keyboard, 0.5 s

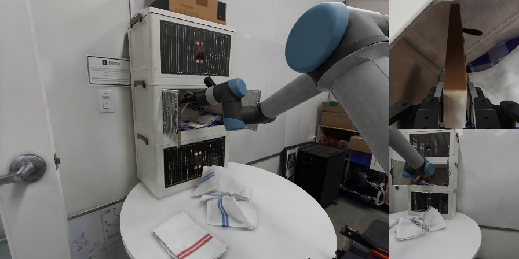R -46 95 894, -73 29 61, 62 67 42, 19. Camera 538, 0 23 97, 100 -1 0

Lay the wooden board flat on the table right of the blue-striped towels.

> d18 s24 x19
